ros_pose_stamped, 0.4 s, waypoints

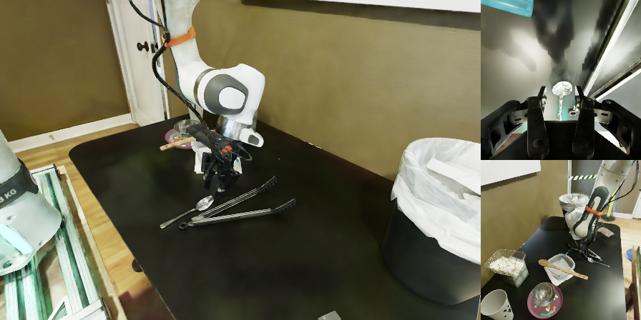R 407 -59 46, -39 -2 -92, 3 -100 0, 46. Camera 120 -488 500, 56 61 -56, 76 -65 6
pose: {position: {x: 0.4074, y: -0.0586, z: 0.0461}, orientation: {x: 0.980, y: 0.016, z: -0.199, w: 0.006}}
gripper: {position: 0.0456}

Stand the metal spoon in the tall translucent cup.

pose: {position: {x: 0.4020, y: -0.0612, z: 0.0111}, orientation: {x: 0.979, y: -0.008, z: -0.203, w: -0.003}}
gripper: {position: 0.0463}
